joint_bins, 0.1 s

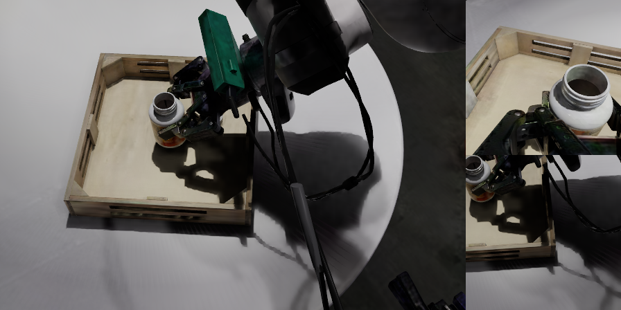R joints -29 45 24 -104 68 134 44, 688 74 70, 34 78 -52, 92 -38 4, 56. Camera 160 278 806, 47 -30 -83, -54 -84 0

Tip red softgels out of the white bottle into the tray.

140 123 121 130 106 131 136 48
